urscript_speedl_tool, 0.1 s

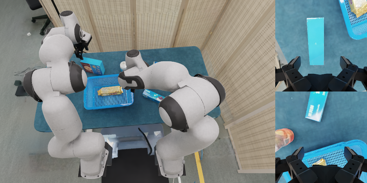R -20 944 540, 1 100 -3, -18 -3 -98, 85. L -387 867 765, 0 100 0, -25 0 -97, 85. Camera 1100, 0 89 47, 100 0 0

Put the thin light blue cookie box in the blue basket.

speedl(in_tool([0.136, -0.010, 0.023, 0.01, 0.00, 0.21]), a=5) # right
rq_move(0) # right
speedl(in_tool([0.000, 0.000, 0.000, 0.00, 0.00, 0.00]), a=5) # left
rq_move(0) # left
